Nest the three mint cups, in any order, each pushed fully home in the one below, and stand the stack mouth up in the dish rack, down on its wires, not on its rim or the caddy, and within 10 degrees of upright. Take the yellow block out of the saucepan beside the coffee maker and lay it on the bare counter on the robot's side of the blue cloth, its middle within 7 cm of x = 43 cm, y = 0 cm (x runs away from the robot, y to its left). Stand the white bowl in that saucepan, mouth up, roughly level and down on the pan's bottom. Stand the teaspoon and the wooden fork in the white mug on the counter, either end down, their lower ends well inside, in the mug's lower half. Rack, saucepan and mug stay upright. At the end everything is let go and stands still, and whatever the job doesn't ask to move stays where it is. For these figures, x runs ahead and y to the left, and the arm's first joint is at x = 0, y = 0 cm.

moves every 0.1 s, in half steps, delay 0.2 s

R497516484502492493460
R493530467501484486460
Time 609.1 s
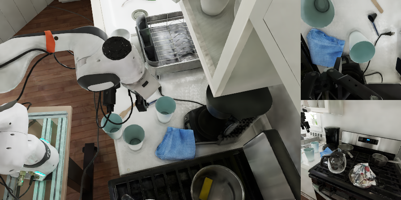C563 R498713368519597513498487599089e368639332

R490550446505474478460
R481562433507466474460
R474546449508474478466
R468544451509472477477
R469544453511468473487
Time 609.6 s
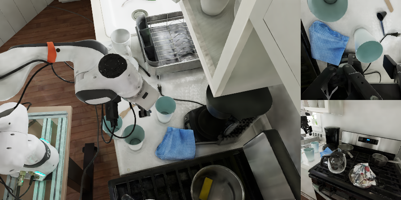C563 R499721359526595517483487598044e365639330

R473534468509476477500
R471542459511474476500
R472546456511470473500
R476534468509474477500
R474536465511476478500
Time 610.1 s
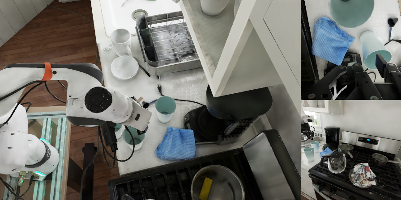C563 R497730350535590526466487593031e360641325

R477532469511476478500
R480530472512476477500
R482520481509482482500
R484516487510484484500
R487510490509484485500
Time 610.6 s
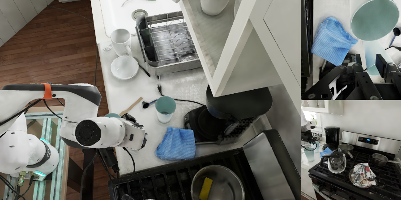C563 R494738341539585535452487587031e358642318

R490510490509486485500
R490508490509488485500
R491506495507490486500
R491504495507490486500
R492504496507490486500
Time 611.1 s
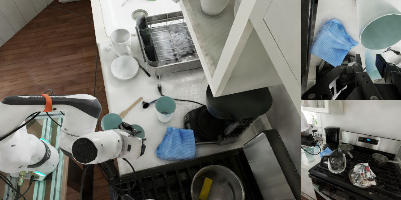C563 R493741338540582540445487582031e358643313

R493504495507490486500
R493500498507494489500
R494496502505496491500
R495494507506498492500
R496492508505498493500
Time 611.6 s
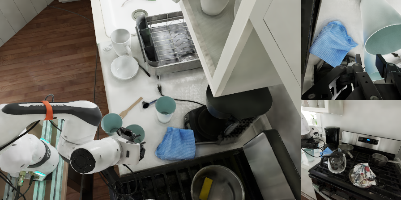C563 R492743336541581543441488580031e359644310

R496492508505498493500
R496492508505498493500
R497492505505500493500
R495494504
R497496503
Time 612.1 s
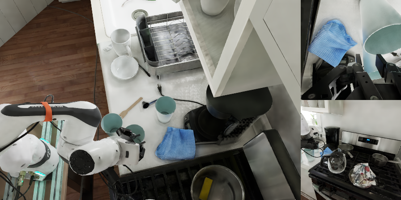C563 R492742337542579544440488579031e358644309

hold
hold
hold
R503502497
R503502497
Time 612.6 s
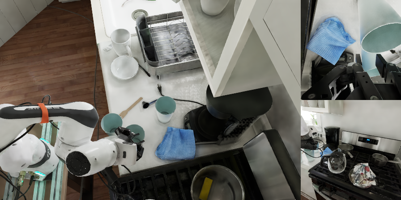C563 R492742337544578545440487579031e356645308

R503502497
R503502497
R503502497
R503502497
R503502497
R503502497
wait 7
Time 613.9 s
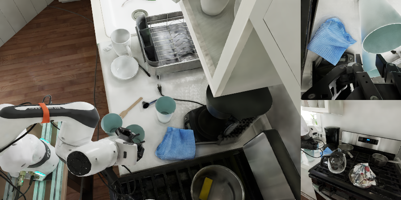C563 R492742337544578545440488579031e357645308

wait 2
R500518500
R500534497
R500542497
R499546496
R496544498
R496538501
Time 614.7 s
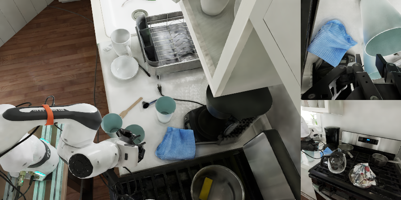C563 R493745336543578546440487579031e359645307

R496526501
R496516501
R496508501499500498470
R496504501499500498470
R496504501499500498474
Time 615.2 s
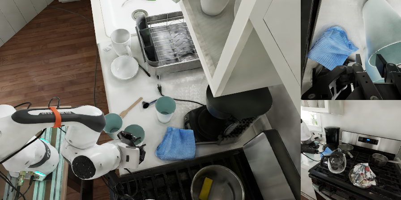C563 R493750336543578545440487579029e364644307

R496504501499500498484
R496502501499500498495
R494502502
R493502501
R493502501
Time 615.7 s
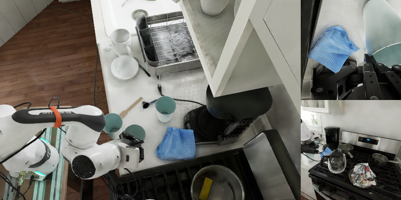C563 R493750336543578545440488579003e364644306

R494502502
R494502502
R494502502
R496502501
R496478501
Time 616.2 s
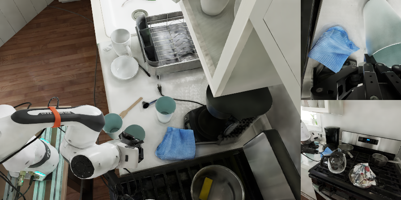C563 R493750336544578544440488579003e363644306

R496452501
R497410500
R500372497
R505340496
R503324495
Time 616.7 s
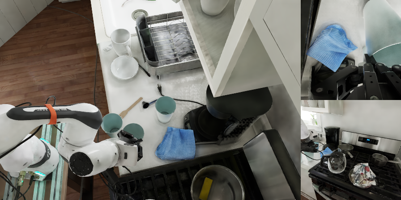C563 R492744337543579544439489579003e358645308

R506328508
R508340519501506504498
R514368543499508508498
R519394562496510511498
R527430577496512514498
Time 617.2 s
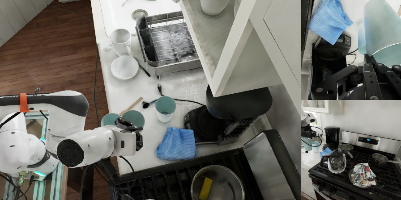C563 R493716340545577545439489579003e347647312

R530456581494512515498
R536474585493512516498
R541486585493514516498
R545490590493514514498
R549492592495514512498
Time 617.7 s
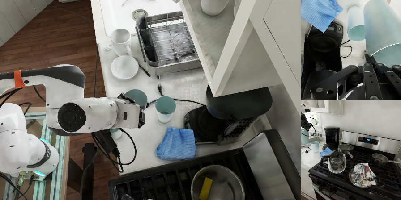C563 R496707356544580542444488582003e349645317

R544492570495512509498
R546490571496512508498
R547490576497514505498
R550488589497514505498
R544490575497512505498
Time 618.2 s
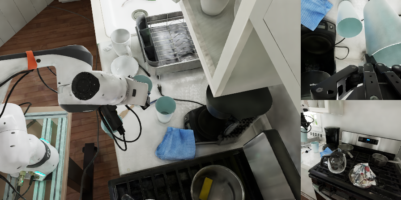C563 R500707370542583538448488585003e357642322

R545492580498512504498
R547492583500514503498
R549492592498514501498
R542494577498512501498
R543494581500512500498
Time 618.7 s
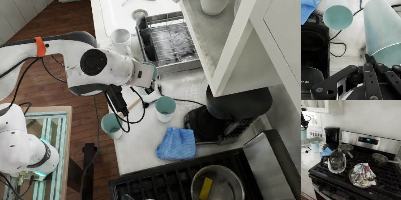C563 R505706384544583534453488588003e364640327

R547494583500514500498
R550494593502516499498
R545494577502514499498
R546496578502514499498
R549496582503514497498
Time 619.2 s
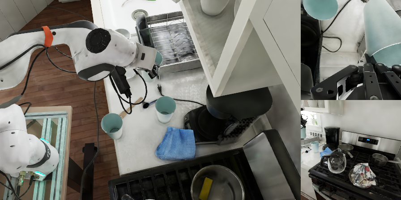C563 R509706399547582532457489590003e371639332

R552496592503516495498
R545496577505514496498
R546498581505514496498
R549498584506514495498
R552496595506516492498
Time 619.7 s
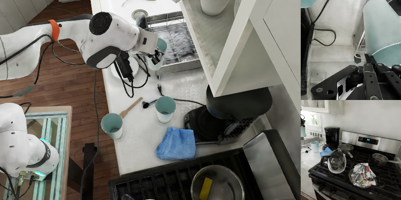C563 R514706412552580530462490592003e379638337

R545498580508514494498
R546498581508514494498
R549496584508514494498
R553494593508516491498
R547496576509514495498
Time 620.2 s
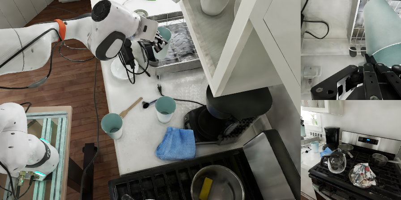C563 R518706426559576528467491594003e387639341

R549498579511514494498
R552498579511514494498
R549512569511514494498
R543528558509512498498
R537556539505510503498
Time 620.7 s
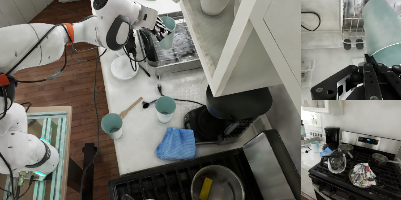C563 R522706440565571527471491595003e396641344

R533574527504508507498
R528558518505508506498
R528556516505506509498
R530550514503506510498
R529548513503506510498
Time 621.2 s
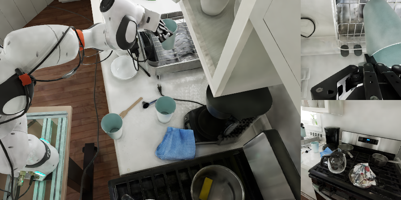C563 R524718444563573526473490596003e405644347

R529538513502506509498
R526534510502506509498
R523530509502506506498
R522526508502506506498
R521524506502506506498
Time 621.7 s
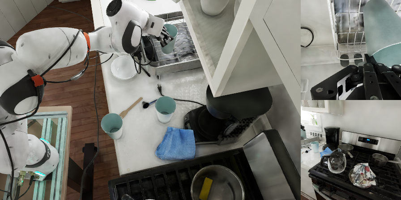C563 R525726444560576525473489596003e410646348

R521520506501506504498
R521520506501506504498
R521520506501506504498
R522518505501506504498
R522512505501508504498
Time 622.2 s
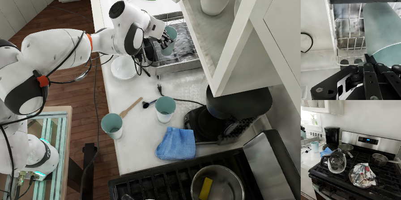C563 R525730445558577525473489596003e412647348

R522508505501508502498
R521504503501506502498
R520502502501506502498
R520502502501508502498
R520502502501508502498
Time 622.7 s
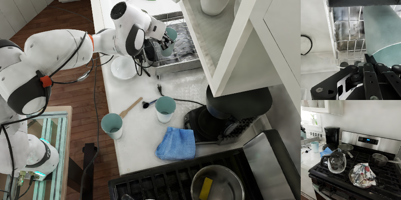C563 R526731445557578525473489596003e413648349

R517502502501506502498
R511504501
R506502501
hold
hold
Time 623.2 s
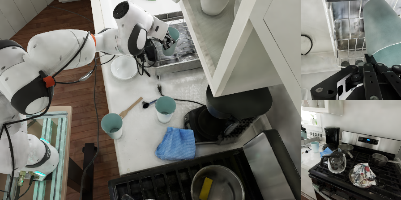C563 R528732446557578525476487596003e414648349

hold
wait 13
R499506493
R500512487498500501498
R500518490
R499520493
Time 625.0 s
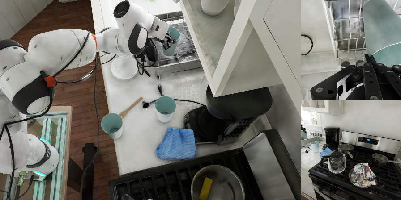C563 R528732445557578524476488596003e415649350

R497522497
R498522501
R499524506
R501522507
R502516512503498500527
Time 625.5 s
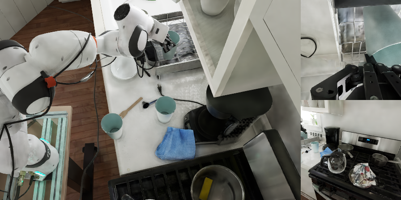C563 R528735443557579522477490597003e415649349

R501512514506498501527
R501510517506498501524
R501510517506498501514
R501510517
R501510514
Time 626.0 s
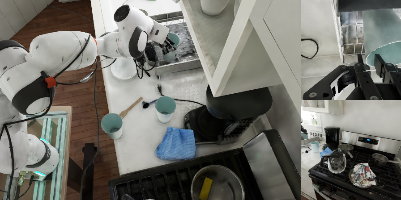C563 R528736443557579521478490597030e415649350

R503508510
R505504506
R505500503
R504496502
R503496503
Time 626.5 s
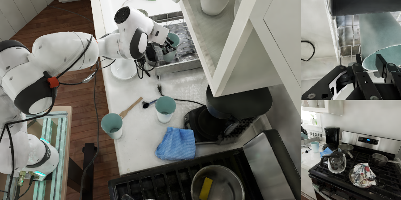C563 R528738444557579524477488596030e416649350

R503496503
hold
hold
hold
hold
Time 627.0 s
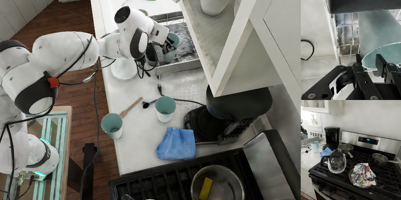C563 R528737445557579524476488596030e416649350

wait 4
R494476489
R488454482
R485430479498498501524
R481412474497496503524
R476422465494492505521
R473438458494490505511
R467470434494486508500
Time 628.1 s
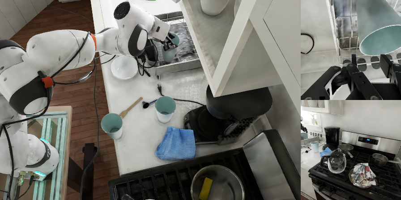C563 R529727443558578525476487596054e412647348

R462494412492484509500
R457510393490482510500
R453510386491482508500
R451508387492482506500
R456504415494486502500
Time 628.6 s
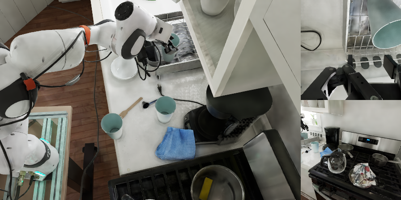C563 R527723431551582527469488594055e405643345

R454504416496484501500
R455506410496484501500
R456506399494482502500
R464504408494486502500
R461504408494486502500
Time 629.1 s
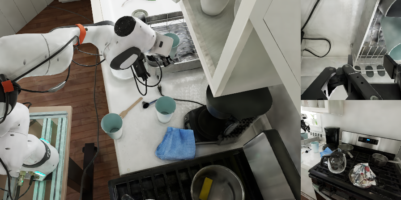C563 R523725417545584529461489592055e396641342

R457506406494484505500
R453506399495482507500
R456504417495484504500
R456502417495484504500
R454504419497482505500
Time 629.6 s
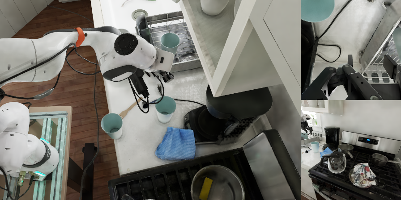C563 R520726400541586530455491589055e389639340

R452506410498480507500
R458504426498482504500
R462504425498482504500
R465504425498480504500
R467506416498480507500
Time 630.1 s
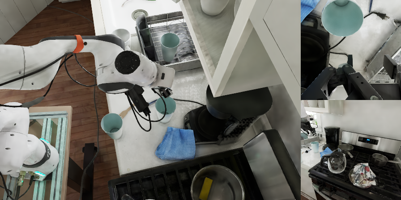C563 R517727384536589530448492585055e384638337

R473504432500482503500
R480502428500482503500
R484502427500480503500
R488504416499480506500
R491500432501482504500
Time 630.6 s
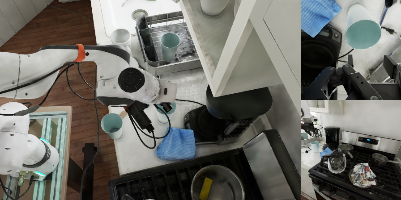C563 R515729369530591529441493580055e383638335

R504498432500482503500
R512498433500480503500
R522502425498478504500
R522504438498480504500
R531508433497480505500
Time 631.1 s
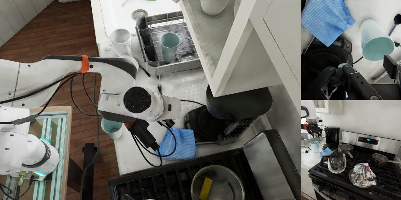C563 R516729354524592530435493575055e385638333

R537508431495478504500
R543508423494478505500
R538506436495480504500
R543508436495480504500
R549508437495480504500
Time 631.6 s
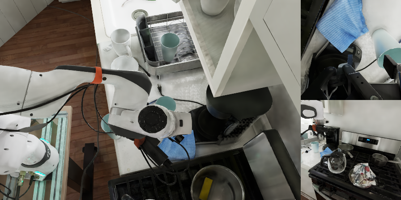C563 R521730341519594529429493570055e393640331

R555508429495478504500
R548506442497480503500
R551506440495480504500
R555506437495480504500
R559506431495478504500
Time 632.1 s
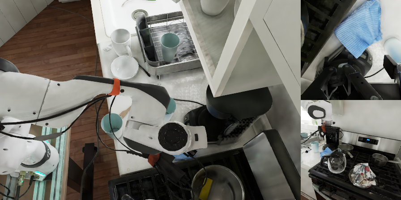C563 R529732328514595527423493564055e404642329

R551506443497480503500
R553508438497480503500
R556508436495478504500
R561508429495478504500
R552506444497480503500
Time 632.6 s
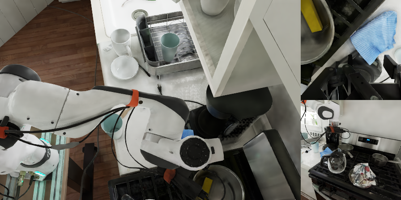C563 R538733316510597524418494558055e416647326

R556508442497480503500
R557508437497480503500
R562506431497478503500
R552506444500480503500
R551512448500482503500
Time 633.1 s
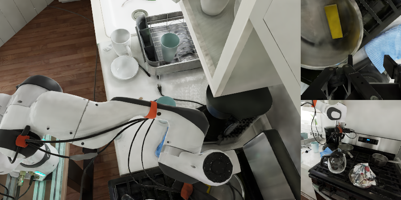C563 R547734304506598521414494551055e427655323

R546516455500482503500
R543516457498482501500
R533514468500484500500
R525518477502486499500
R517520486502488499500
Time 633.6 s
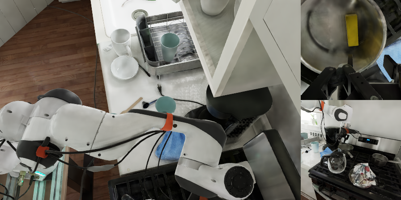C563 R554737296502598518411494546055e437664319

R511520491503488500500
R506520495503490500500
R506520495504490499500
R503520495504490499500
R505520493503490497500
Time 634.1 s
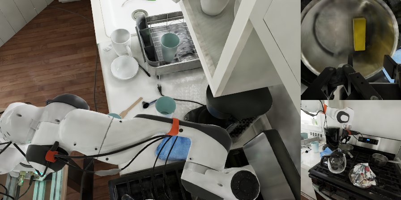C563 R556740294501599517410493544055e440668318

R505516493503490497500
R505510496503492497500
R506506498503492497500
R506502498505492496500
R506502498505492496500
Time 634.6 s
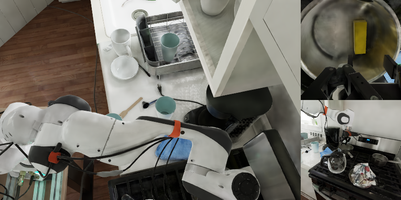C563 R556743293500599517410493543055e441669317

R504502499505492496500
R504502499503494497500
R505502503
R505500506
R504500507
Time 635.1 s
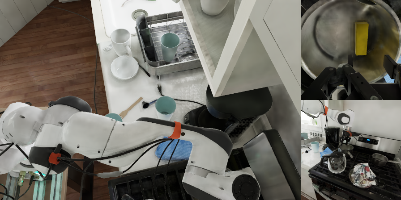C563 R556743292500599517409493540055e441670317

R502498506
hold
hold
hold
hold
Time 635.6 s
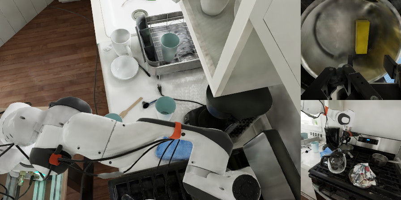C563 R556743293501598518408494539055e442671316

R497522503505500506500
R495544504507500512500
R495562504510500518500
R498568504510500518500
R503562503508500516500
R503542503505500512500
R503530503505500509500
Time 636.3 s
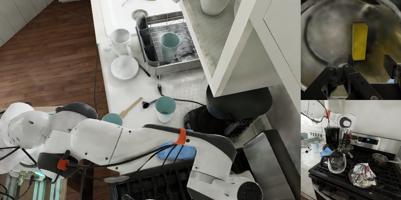C563 R555753293492597522409484538055e446677314

R501520504504502507500
R499514506504502507500
R498514504504502507500
R499516506504502507500
R499518506504502507500
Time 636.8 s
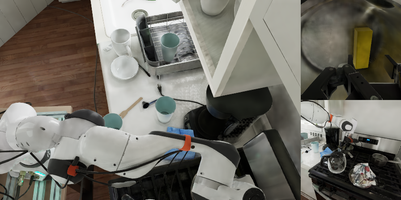C563 R555758293488596524409479537055e450684313

R499518506502504509500
R499514506502504506500
R499508506501504504500
R498502507
R497496505
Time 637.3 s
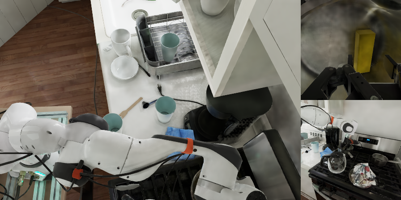C563 R555762293485596525410477536055e451688312

R497494505
R495496507
R497498505
R498500504
hold
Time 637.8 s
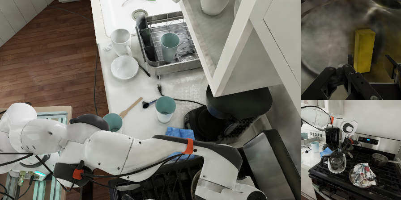C563 R555761294485595526410476537055e452689311

hold
hold
hold
hold
hold
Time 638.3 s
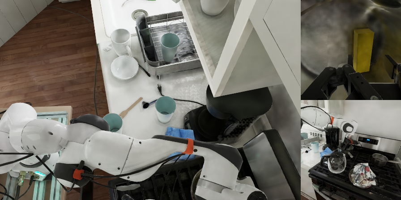C563 R555761294485595526411475538055e452690311

R500510500
R500522500
R500530500
R500534500
R502534499
R504532499
R504522499
R504514499
